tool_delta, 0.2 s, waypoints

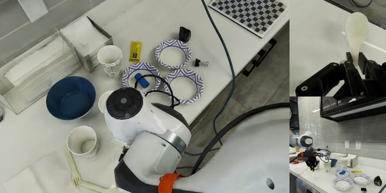R -40 698 178, 0 100 2, -36 2 -93, 13. Camera 759, 0 89 46, 100 0 0

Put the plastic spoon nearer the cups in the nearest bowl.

R503501490497501498487
